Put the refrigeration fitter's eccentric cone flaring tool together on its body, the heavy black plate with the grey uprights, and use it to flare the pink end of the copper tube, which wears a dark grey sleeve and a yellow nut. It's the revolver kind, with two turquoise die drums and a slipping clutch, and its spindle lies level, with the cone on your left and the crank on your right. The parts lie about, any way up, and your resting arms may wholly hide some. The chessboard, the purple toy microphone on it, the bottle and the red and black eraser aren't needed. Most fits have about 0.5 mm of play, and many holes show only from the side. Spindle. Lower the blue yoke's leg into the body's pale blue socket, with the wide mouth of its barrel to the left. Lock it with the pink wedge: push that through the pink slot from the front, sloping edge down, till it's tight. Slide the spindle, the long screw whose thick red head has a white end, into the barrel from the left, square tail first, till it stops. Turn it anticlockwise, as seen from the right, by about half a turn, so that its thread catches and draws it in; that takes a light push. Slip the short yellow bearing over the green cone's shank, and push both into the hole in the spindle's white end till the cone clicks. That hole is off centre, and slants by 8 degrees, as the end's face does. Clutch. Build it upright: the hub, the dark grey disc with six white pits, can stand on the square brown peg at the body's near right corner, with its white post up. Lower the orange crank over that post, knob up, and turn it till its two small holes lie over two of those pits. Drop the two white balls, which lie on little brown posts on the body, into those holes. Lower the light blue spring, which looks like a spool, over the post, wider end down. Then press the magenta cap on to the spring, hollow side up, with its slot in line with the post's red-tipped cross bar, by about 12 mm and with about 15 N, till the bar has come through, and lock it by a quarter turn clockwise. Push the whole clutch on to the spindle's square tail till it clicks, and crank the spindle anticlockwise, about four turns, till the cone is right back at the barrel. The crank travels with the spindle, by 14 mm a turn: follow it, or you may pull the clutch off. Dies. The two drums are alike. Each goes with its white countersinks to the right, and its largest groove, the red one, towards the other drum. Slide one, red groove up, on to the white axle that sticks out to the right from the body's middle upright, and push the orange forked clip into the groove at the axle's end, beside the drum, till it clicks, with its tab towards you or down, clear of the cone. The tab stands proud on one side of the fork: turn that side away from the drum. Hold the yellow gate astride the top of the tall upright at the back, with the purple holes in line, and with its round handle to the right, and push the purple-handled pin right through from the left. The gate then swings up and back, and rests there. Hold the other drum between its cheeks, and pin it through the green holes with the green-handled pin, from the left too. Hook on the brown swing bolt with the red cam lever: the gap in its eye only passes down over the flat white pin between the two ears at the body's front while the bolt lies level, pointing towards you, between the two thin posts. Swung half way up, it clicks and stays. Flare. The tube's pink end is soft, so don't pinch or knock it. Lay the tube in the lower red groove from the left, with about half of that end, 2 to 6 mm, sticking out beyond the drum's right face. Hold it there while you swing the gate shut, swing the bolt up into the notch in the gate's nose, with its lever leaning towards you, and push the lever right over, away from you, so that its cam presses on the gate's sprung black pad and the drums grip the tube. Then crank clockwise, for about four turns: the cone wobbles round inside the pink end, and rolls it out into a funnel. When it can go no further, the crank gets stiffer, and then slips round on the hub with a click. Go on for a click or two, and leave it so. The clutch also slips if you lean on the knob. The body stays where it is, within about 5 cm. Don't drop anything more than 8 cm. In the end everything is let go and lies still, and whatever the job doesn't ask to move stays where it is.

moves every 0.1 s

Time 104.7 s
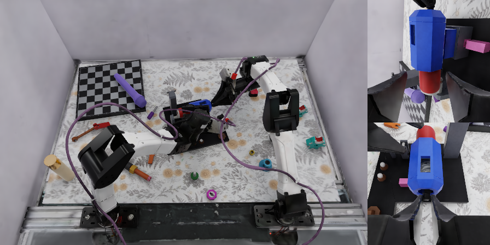C559 R521714398407526476475499597012 L503712386527548584517583447061

R501502498498500500489
R501502498498500500489
R502502499504500501490
R504502499510501503490
R504502499524500506490
R504503504538500508490
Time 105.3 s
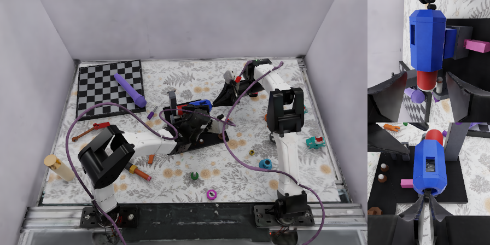C559 R523713396405522478477494597006 L503712386527548584517583447061

R502507506549500509495
R496506522567499512500
R500500500500500500500
R500500500500500500500
